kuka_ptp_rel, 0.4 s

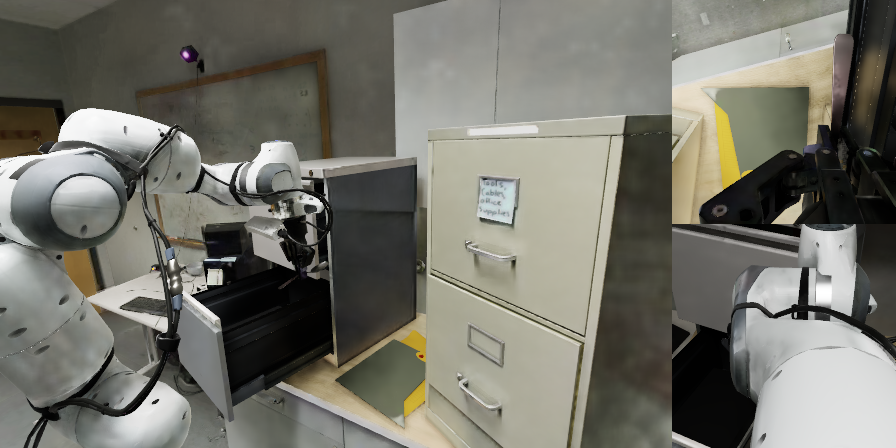R joints 7 -19 -3 -126 -3 114 22, 487 20 418, 13 -1 -99, 30 95 2, 6. Camera -184 -539 760, 81 53 -24, 54 -84 -5

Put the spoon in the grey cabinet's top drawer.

PTP_REL {A1 -0.45, A2 5.95, A3 -2.57, A4 8.57, A5 0.94, A6 -2.60, A7 -4.27}
GRIP(0.0)
